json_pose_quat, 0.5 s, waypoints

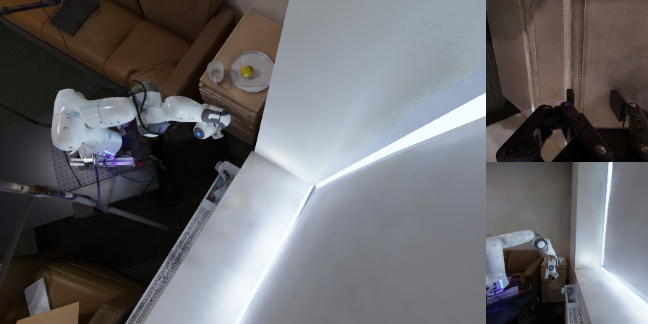R 648 48 -167, 54 45 -71, 54 46 70, 50. Camera 535 -617 1452, 7 21 -98, 95 -32 0
{"arm": {"position": [0.648, 0.048, -0.167], "rotation": [0.162, 0.391, 0.838, 0.345], "gripper": 0.050}}

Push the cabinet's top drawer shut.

{"arm": {"position": [0.654, 0.047, -0.166], "rotation": [0.164, 0.389, 0.838, 0.347]}}
